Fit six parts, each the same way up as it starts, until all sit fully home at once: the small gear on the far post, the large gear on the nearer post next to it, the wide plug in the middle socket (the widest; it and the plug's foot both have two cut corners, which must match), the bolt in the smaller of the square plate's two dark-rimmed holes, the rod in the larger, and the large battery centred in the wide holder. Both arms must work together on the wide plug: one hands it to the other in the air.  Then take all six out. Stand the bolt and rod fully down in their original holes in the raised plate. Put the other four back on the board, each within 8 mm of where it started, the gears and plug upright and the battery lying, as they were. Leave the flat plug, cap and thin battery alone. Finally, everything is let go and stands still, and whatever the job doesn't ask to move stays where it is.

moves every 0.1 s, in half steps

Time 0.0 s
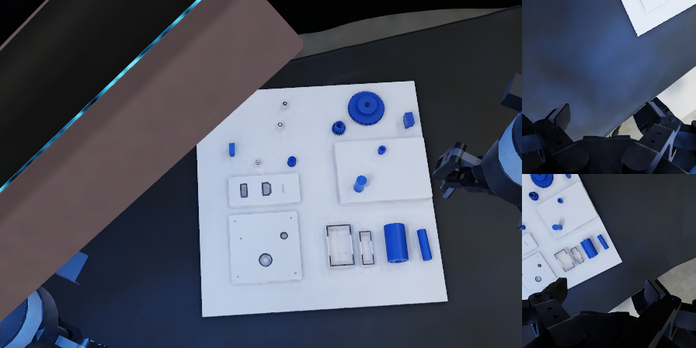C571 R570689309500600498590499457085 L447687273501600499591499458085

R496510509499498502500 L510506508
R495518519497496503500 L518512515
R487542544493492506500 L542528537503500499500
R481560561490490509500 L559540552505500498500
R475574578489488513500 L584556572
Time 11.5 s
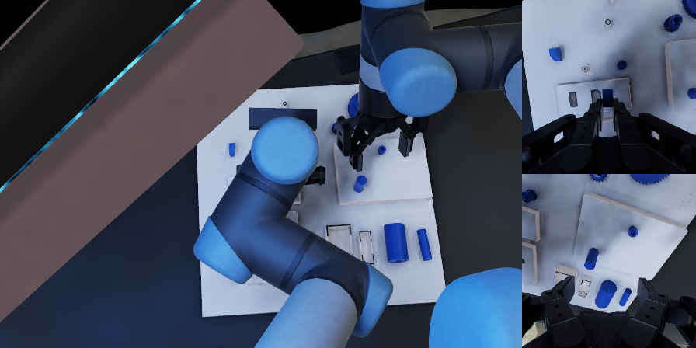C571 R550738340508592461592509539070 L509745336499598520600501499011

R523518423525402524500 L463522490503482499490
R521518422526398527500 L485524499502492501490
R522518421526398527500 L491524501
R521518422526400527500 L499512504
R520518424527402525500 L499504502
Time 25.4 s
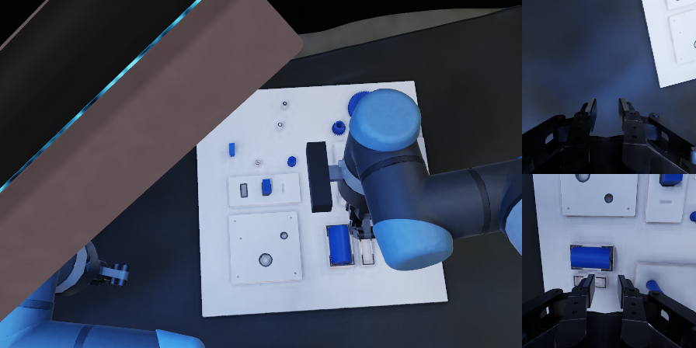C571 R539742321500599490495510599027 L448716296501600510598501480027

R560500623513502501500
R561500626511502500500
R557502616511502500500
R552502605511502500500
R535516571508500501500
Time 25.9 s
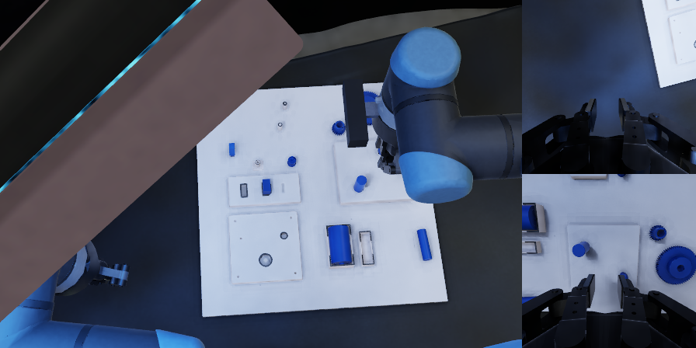C571 R552743347500600498497502600027 L448716296501600510598501480027

R522528549
R507534522
R504528512
R500516504
R499506502
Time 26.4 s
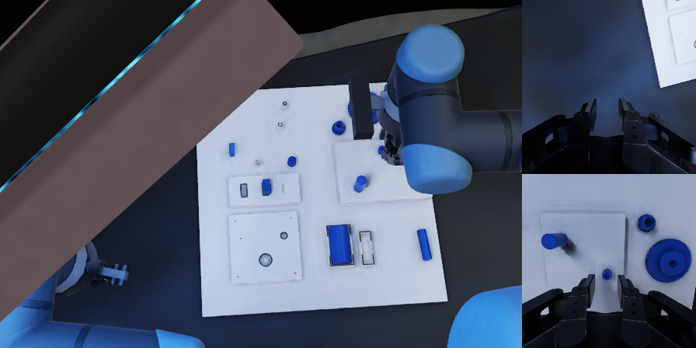C571 R555749353500600500497500600027 L448716296501600510598501480027

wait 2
R499506502
R499514502
R498520499
R498520499
R498516499
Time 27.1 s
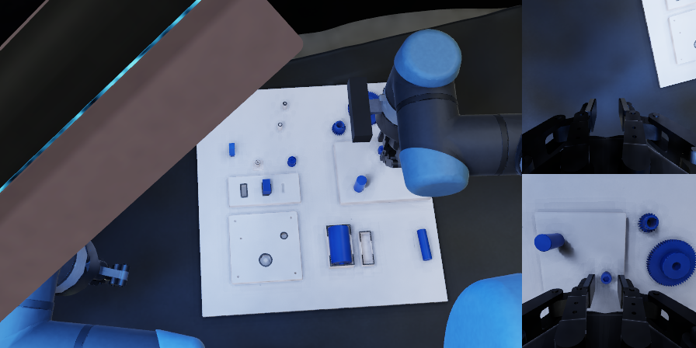C571 R555753353500600500497500600027 L448716296501600510598501480027

R500512500
R499506497
hold
R498502499500500500473
R500500500500500500473
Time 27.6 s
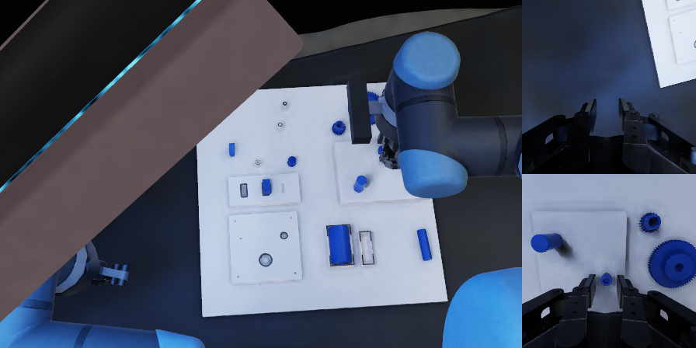C571 R555754353500600500497500600018 L448716296501600510598501480027

R500500500500500500475
R500500500500500500489
R498500499500500500488
R500500500500500500488
R499496502
R499492502
R499484502
R499478502
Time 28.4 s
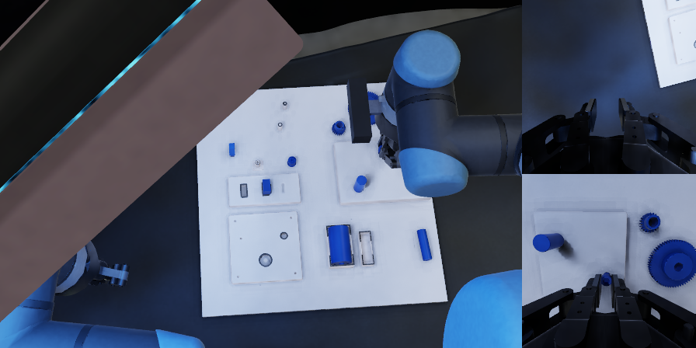C571 R555753353500600500497500600012 L448716296501600510598501480027

R499470504
R499466504
R499442504
R499422504
R484426492503492499490
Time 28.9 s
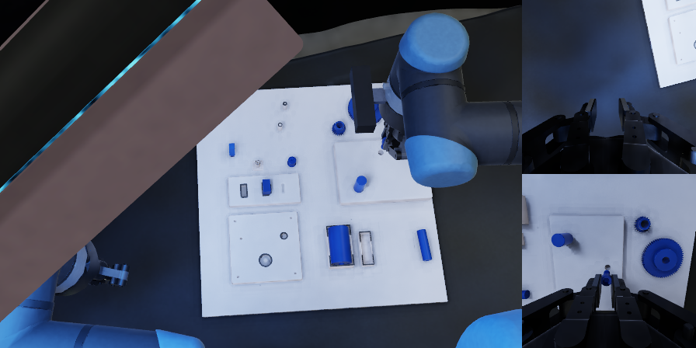C571 R555742353500600499496501600012 L448716296501600510598501480027

R469444480503486499490
R439472453502470501490
R420486435502462501490
R399500417502452501490
R394500413502450501490
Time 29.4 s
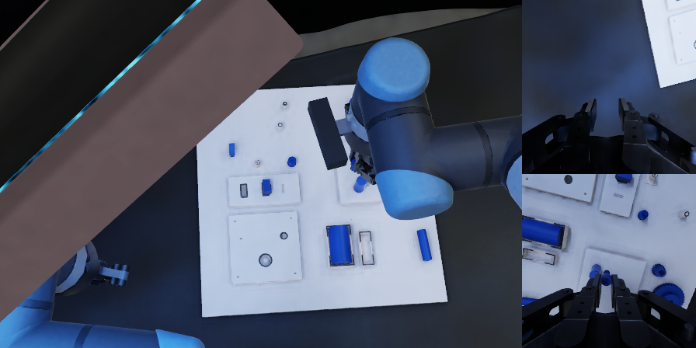C571 R541738342500600500474500597012 L448716296501600510598501480027

R390500411500448500490
R390498411500450500490
R402504420500456500490
R416508429500460500490
R445522453502472501490
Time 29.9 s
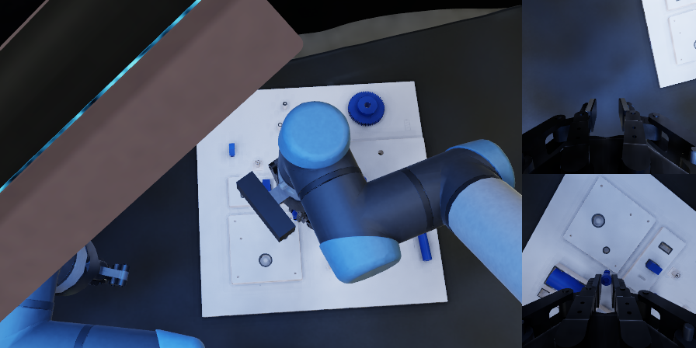C571 R518739323500600500441500581012 L448716296501600510598501480027

R464532471502482501490
R487542489500494500490
R495542496
R500538500
R500534500
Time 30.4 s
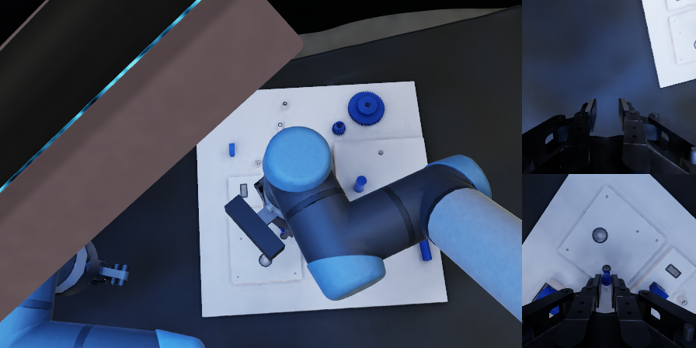C571 R513748319500600500435500576012 L448716296501600510598501480027

R500520500
R500510500
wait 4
R502504501
R502506501
R502506501
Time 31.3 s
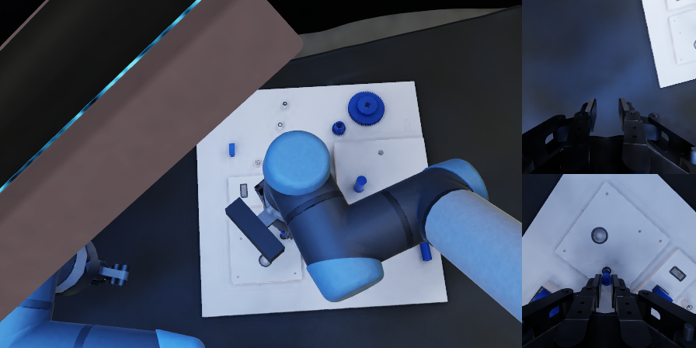C571 R514750319500600500435500576012 L448716296501600510598501480027

R500504500
R500504500
R501504498
R501504498
R501504498
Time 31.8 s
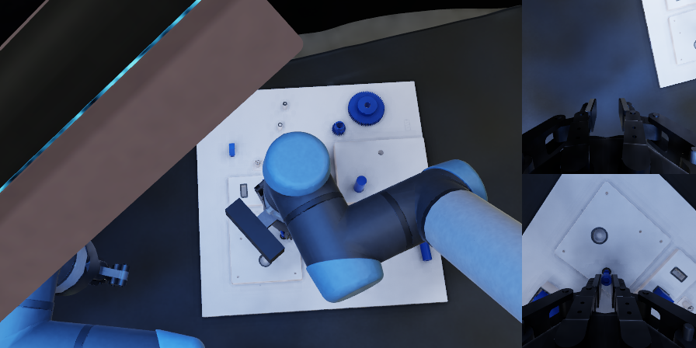C571 R514751319500600500435500576012 L448716296501600510598501480027

R500504500
R500504500
hold
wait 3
R500494500500474500490
R499488502500450500490
